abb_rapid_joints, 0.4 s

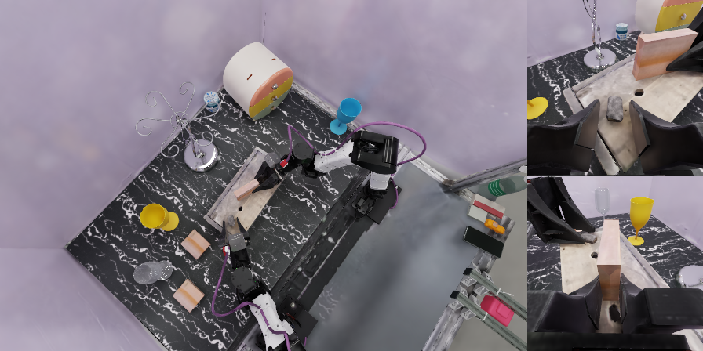R joints 26 109 45 72 -46 6, 361 5 167, 32 94 8, 95 -32 0, 21. L joints -17 78 18 60 18 0, 344 144 164, 82 -58 0, -58 -82 0, 43. Camera 207 161 1056, 16 -23 -96, -79 -62 1
T_ROB_R: MoveAbsJ [25.6,108.6,44.5,71.7,-45.5,5.7], vmax, fine, tool0;
T_ROB_R: g_MoveTo 20.7;
T_ROB_L: MoveAbsJ [-17.0,77.9,18.3,59.8,18.4,0.2], vmax, fine, tool0;
T_ROB_L: g_MoveTo 42.7;

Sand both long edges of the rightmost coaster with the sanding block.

T_ROB_R: MoveAbsJ [25.5,108.4,44.2,71.1,-45.8,5.6], vmax, fine, tool0;
T_ROB_R: g_MoveTo 0.0;
T_ROB_L: MoveAbsJ [-16.9,77.9,18.3,60.0,18.7,0.1], vmax, fine, tool0;
T_ROB_L: g_MoveTo 37.8;
